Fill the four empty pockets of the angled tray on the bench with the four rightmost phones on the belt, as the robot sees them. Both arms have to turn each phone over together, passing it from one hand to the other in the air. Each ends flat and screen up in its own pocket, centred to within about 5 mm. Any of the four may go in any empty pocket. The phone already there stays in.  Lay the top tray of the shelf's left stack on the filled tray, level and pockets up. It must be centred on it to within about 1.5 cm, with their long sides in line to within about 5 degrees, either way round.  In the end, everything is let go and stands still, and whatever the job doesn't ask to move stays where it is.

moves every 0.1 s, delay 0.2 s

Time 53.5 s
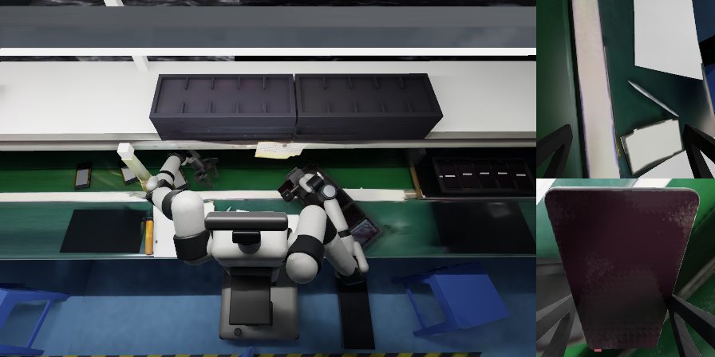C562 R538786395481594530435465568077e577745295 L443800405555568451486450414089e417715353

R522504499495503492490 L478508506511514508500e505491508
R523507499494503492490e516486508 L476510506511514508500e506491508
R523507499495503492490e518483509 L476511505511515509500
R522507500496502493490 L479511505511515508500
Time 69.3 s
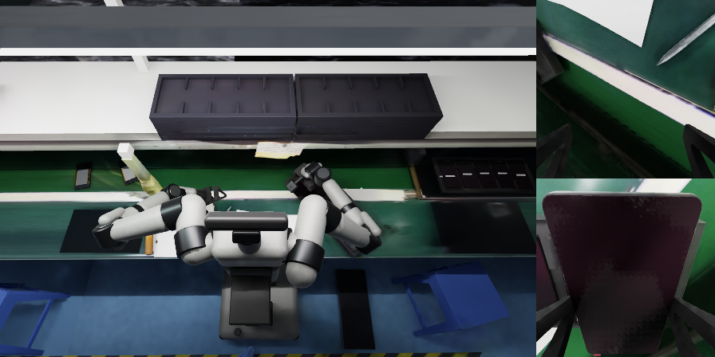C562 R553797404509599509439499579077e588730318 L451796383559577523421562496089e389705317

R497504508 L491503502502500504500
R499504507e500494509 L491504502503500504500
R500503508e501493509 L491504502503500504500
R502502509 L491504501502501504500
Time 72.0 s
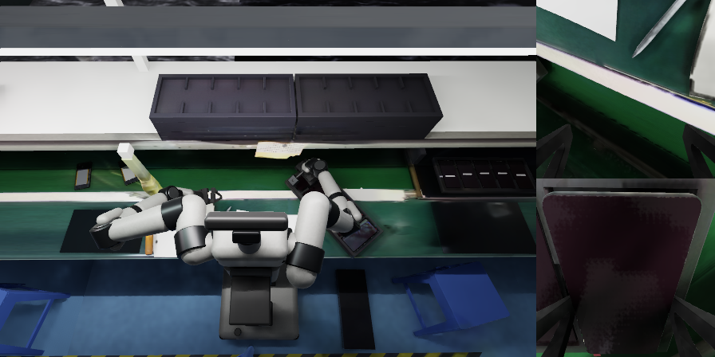C562 R557816421510599510439498579077e575735334 L445799384553581526416555501089e388703316

R500504503
R499503502
R499503502
R499502502
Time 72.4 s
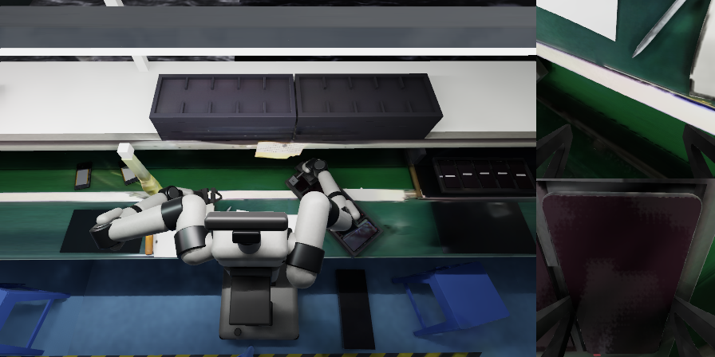C562 R558819421510599510439498579077e574735335 L445799384553581526416555501089e388703316

R499501502
R499501501500501500514
R499501501500501500507
R499501501500500500505
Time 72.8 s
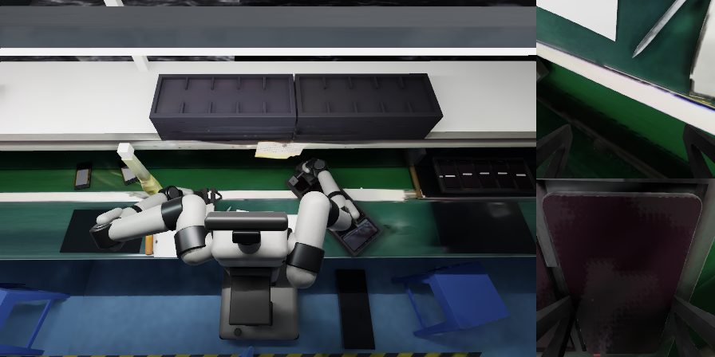C562 R558819421510599510438499579077e573735336 L445799384553581526416555501089e388703316

R496500501
R497496500
R498492499
R501486492501501501500
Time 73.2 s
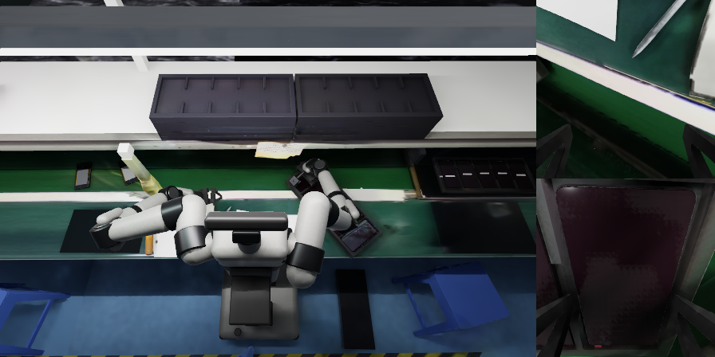C562 R559819422511599509438499579082e573735336 L445799384553581526416555501089e388703316

R503482486
R514480470500501501500
R522478461500502501500
R525477457501502500508e535485456
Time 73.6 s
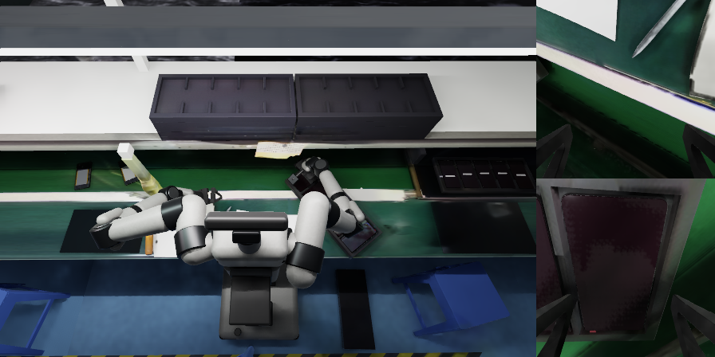C562 R556811420508599514437494577082e579733331 L445799384553581526416555501089e388703316

R522479457501502500508e532481458
R518484456499501501506
R516487457499501501500
R516487466501501501500
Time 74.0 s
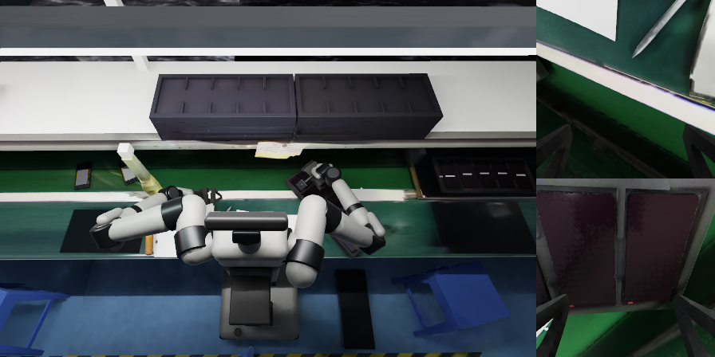C562 R564799407506598519438489578089e592726316 L445799384553581526416555501089e388703316

R512491469
R509497472498500500500
R507497476
R506499480498500500500e503429532
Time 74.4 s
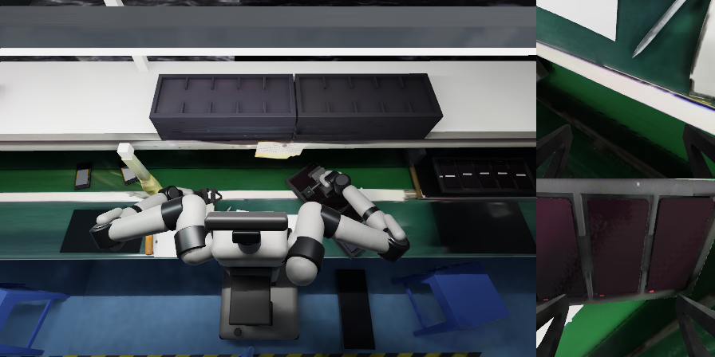C562 R569792397504597522439485578090e601709310 L445799384553581526416555501089e388703316

R508499483e497446526
R506497489500500499500
R504494493
R504495494
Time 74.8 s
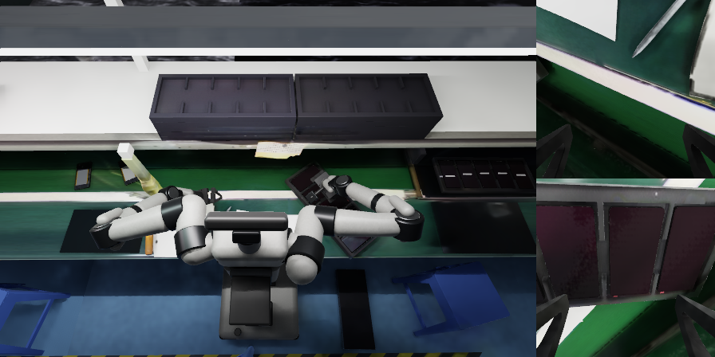C562 R571791391503598522439484577090e603687317 L445799384553581526416555501089e388703316

R503496495
R501498496
R500501496
R501501498
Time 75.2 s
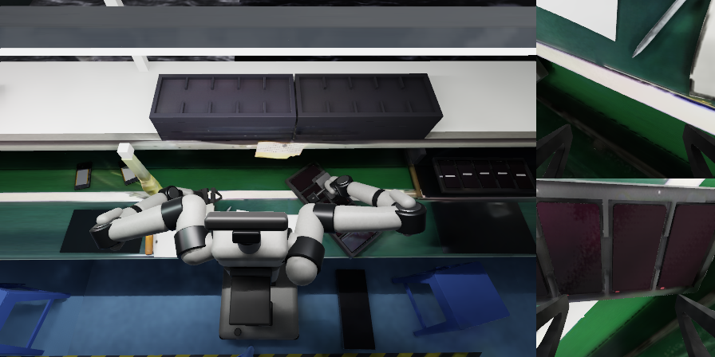C562 R572789390503597523438484577090e602680320 L445799384553581526416555501089e388703316

R500501498
R500502497
R500502497
R500501498
R500501498
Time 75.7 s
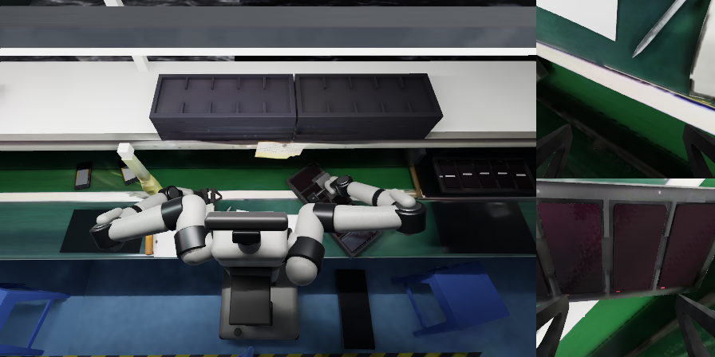C562 R572788389503597523438484577090e602679320 L445799384553581526416555501089e388703316

R500501498
hold
hold
hold
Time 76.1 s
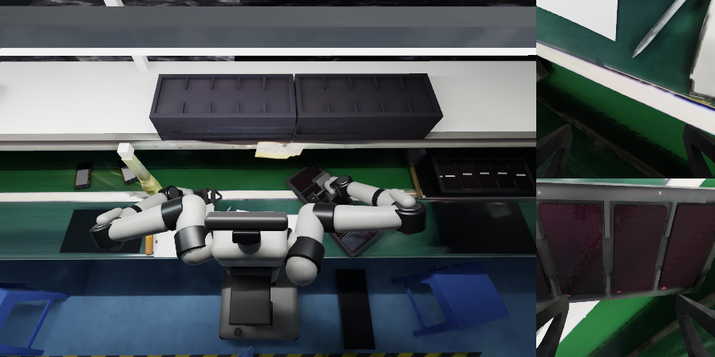C562 R572788389503597523439484577090e601679320 L445799384553581526416555501089e388703316

hold
R498490498500498502500
R495479495500496505500
R490459497501491508500
R487446498501488509500
R485440497501487509500
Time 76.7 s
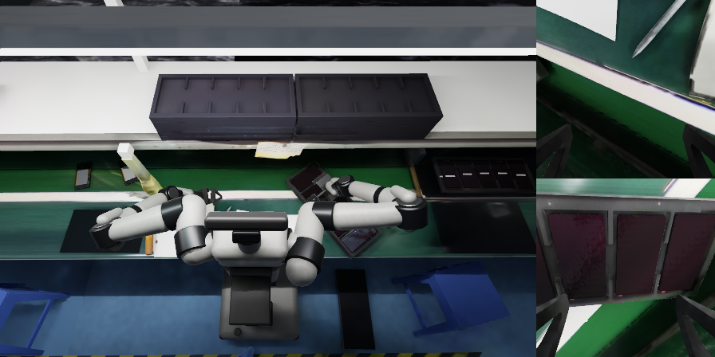C562 R570784386497598521437482576090e599671321 L445799384553581526416555501089e388703316

R484439496502487509500
R482440495502487508500
R481440496501487507500
R479441497502487506500
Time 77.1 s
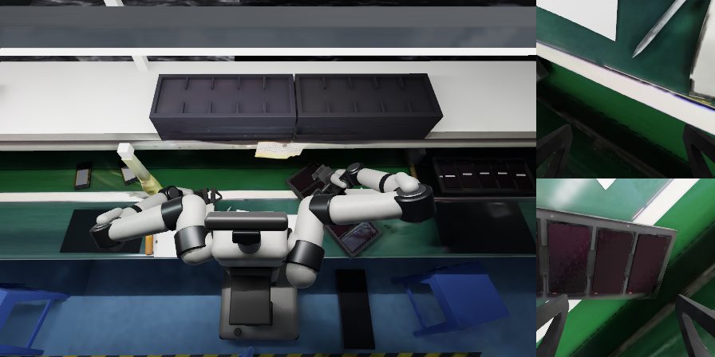C562 R564762383480596520428472564090e591651318 L445799384553581526416555501089e388703316

R479442498502487506500
R477442500503487504460e490482478
R476443502504487502460e493487478
R475444505505487499464
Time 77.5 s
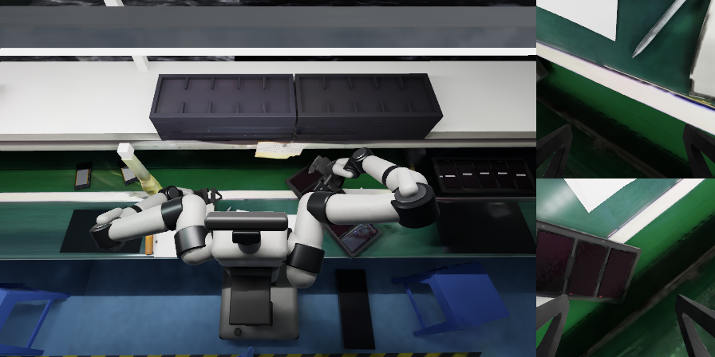C562 R555741380468594515421465551083e584639311 L445799384553581526416555501089e388703316

R472445506505487498484
R470448507506487496500
R470449508506488494500
R470450510507488493500
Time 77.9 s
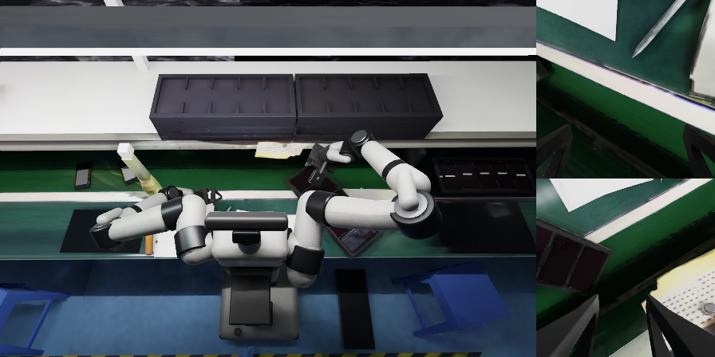C562 R544719382466593515414463535039e581634305 L445799384553581526416555501089e388703316

R471451512508488492500
R471453514508489491500
R472455515507490491500
R476457519507492488500
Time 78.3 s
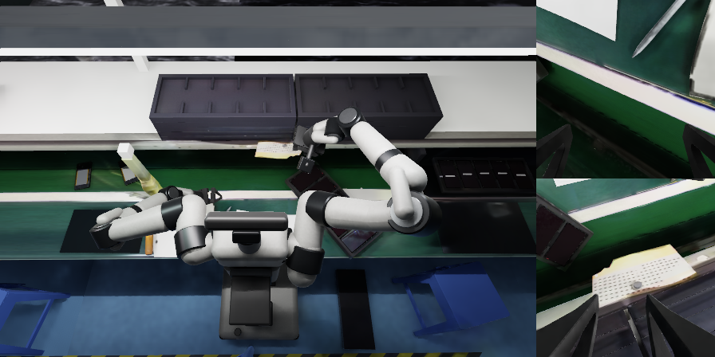C562 R532700386472594519407468519039e579631304 L445799384553581526416555501089e388703316

R478458524508493486500
R481465528508495486500e469487521
R484473531507498486500e472492524
R486484528505499489500
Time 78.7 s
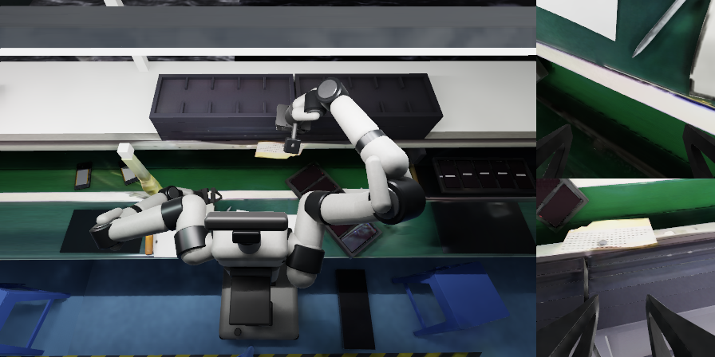C562 R519679396485594530401483503039e567625310 L445799384553581526416555501089e388703316

R486490524504499491500
R488495519502499494500
R488496516501499496500e497507523
R490499512500499497500e505511522
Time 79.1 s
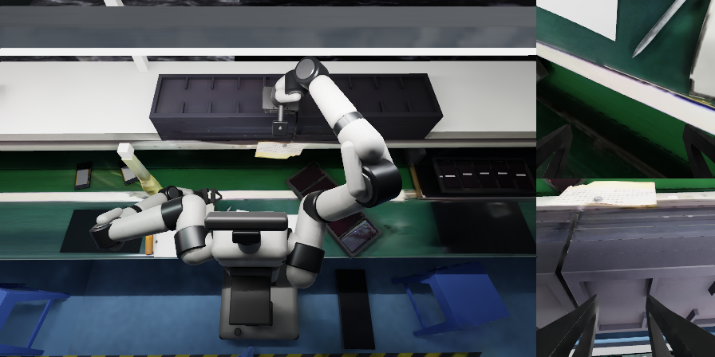C562 R513671407496593537400496502039e557623318 L445799384553581526416555501089e388703316

R491500511500499499500
R494498511
R494499509e503508514
R493500506e507511514
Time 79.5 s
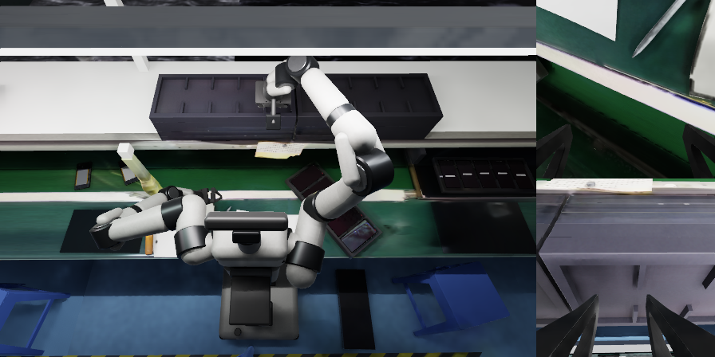C562 R509670411499593537400499500039e556625325 L445799384553581526416555501089e388703316

R495500506
R497498507
R496498506501500499500
R495500505e506510512
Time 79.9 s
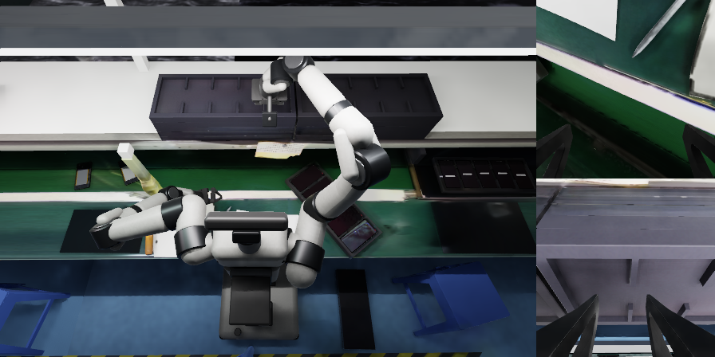C562 R507671414499593537400499500039e557627330 L445799384553581526416555501089e388703316

R495500504e510513513
R499500503
R503498503
R502497501
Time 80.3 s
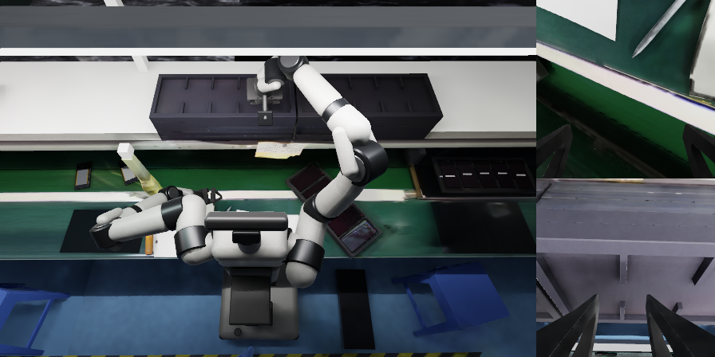C562 R504671415501593538400501499039e557630333 L445799384553581526416555501089e388703316

R502497501
R501498501
hold
hold
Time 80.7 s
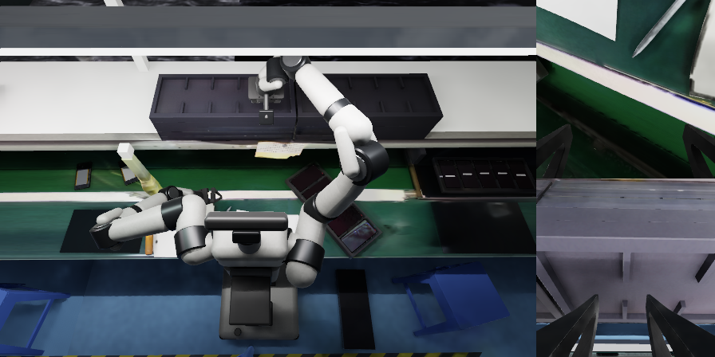C562 R504671415500593538400501499039e558630334 L445799384553581526416555501089e388703316

hold
R499506504500500500491
R498513507500500500491
R496520510500500500494
R493522509e506516516
R494521508e507517517
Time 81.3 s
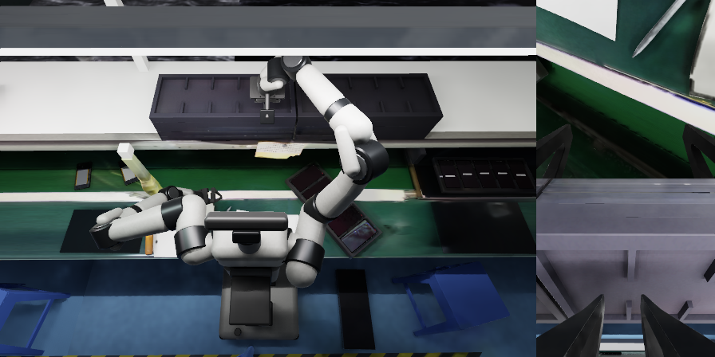C562 R505672417501592538400501501030e558631335 L445799384553581526416555501089e388703316

R498520508
R502513509
R499511506
R497508504e505511508
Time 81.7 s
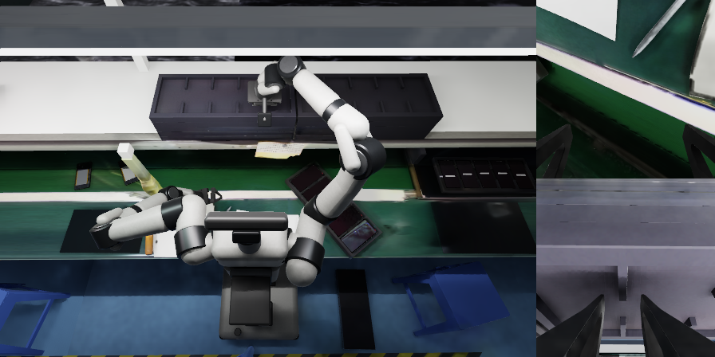C562 R504681421501593538400501500030e560637340 L445799384553581526416555501089e388703316

R496508502e506512508
R499506501500499500471
R502502501500500500471
R500499500500500500484
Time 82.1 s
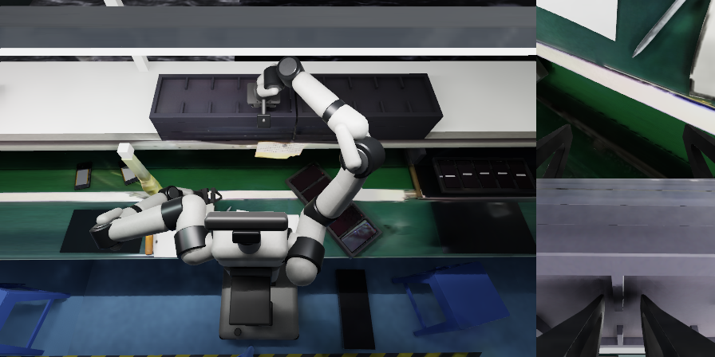C562 R503683422500593538400500500030e561640343 L445799384553581526416555501089e388703316

R499499499500500500494
R499499500501500500494e504507503
R499499500500500500494e504508504
R499495499
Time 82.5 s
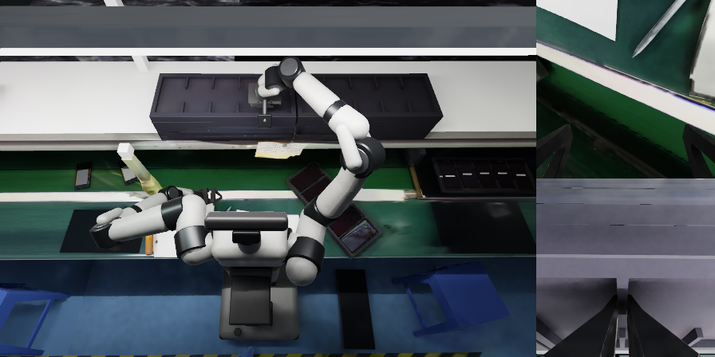C562 R503684423500593538400500500008e562641343 L445799384553581526416555501089e388703316

R499488498
R495477491501498499494
R494469486
R494471476504498500494e509494486
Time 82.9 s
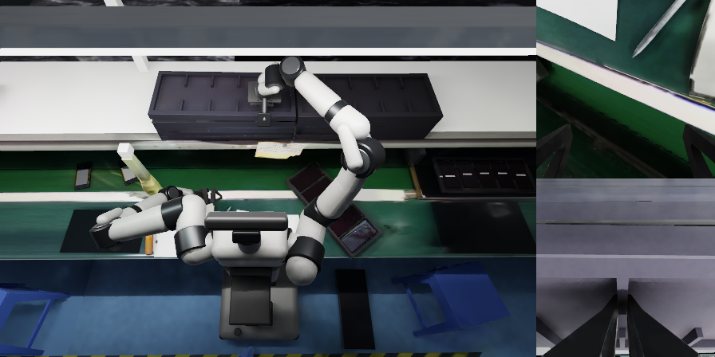C562 R503683423500593537400499501008e563642344 L445799384553581526416555501089e388703316

R497475470505499501494e518498481
R500479468505499501494
R507482469506501503494
R511486466507501505494
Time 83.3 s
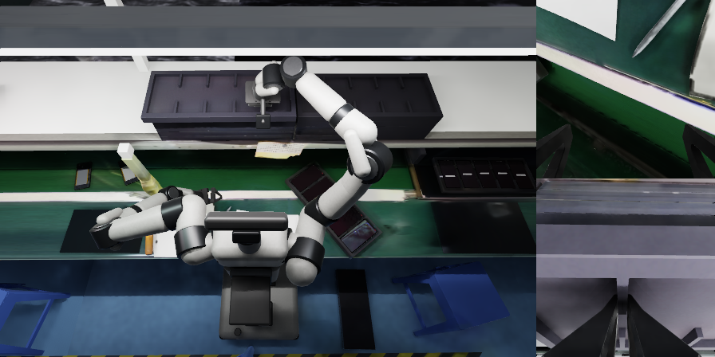C562 R502674415500592540400501499008e565639339 L445799384553581526416555501089e388703316

R516489465508501506494
R512491480506501504494
R513491480506501504494
R516493474507502504494e528519476
